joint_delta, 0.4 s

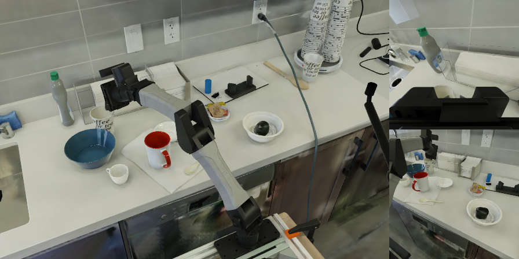R joints 18 140 134 -24 -5 5, 622 224 116, 79 36 -49, 35 -93 -12, 28. Camera -475 401 921, 68 -33 -65, -44 -90 -1

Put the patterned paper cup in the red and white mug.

R500504500501500499501
